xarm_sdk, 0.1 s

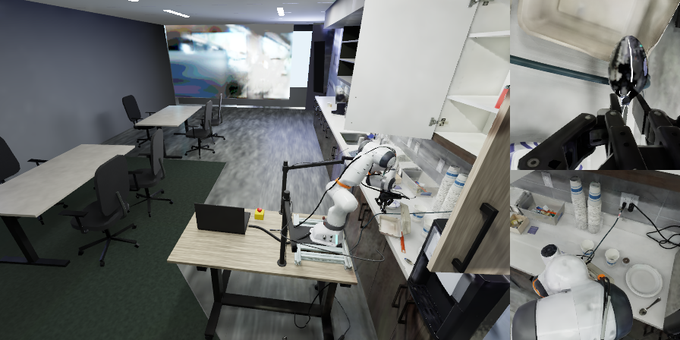R 423 362 72, 7 -1 -100, -100 0 -7, 19. Camera -340 -1300 1191, -13 88 -46, 99 15 0
arm.set_servo_cartesian([423.2, 361.8, 71.7, -175.9, -0.3, -90.2])
arm.set_gripper_position(183)

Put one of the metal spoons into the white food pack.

arm.set_servo_cartesian([409.8, 320.2, 83.7, -171.2, -0.2, -96.2])
arm.set_gripper_position(0)
